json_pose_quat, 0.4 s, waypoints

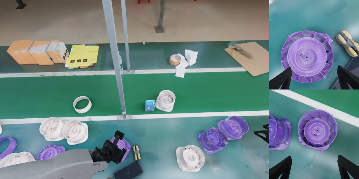R 395 -609 202, 48 24 -84, 43 -90 -1, 71. L 318 160 121, 38 -19 -90, -46 -89 0, 70. Base. Head 0 55. Camera 162 61 907, 58 1 -82, 0 -100 0
{"right": {"position": [0.395, -0.609, 0.202], "rotation": [0.064, -0.937, -0.212, -0.271], "gripper": 0.071}, "left": {"position": [0.318, 0.160, 0.121], "rotation": [0.051, 0.948, -0.232, 0.212], "gripper": 0.070}, "base": [0.000, 0.000, 0.000], "head": [0.000, 0.961]}

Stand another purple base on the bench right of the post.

{"right": {"position": [0.394, -0.609, 0.202], "rotation": [0.064, -0.937, -0.211, -0.270], "gripper": 0.072}, "left": {"position": [0.322, 0.173, 0.123], "rotation": [0.051, 0.950, -0.217, 0.217], "gripper": 0.072}}
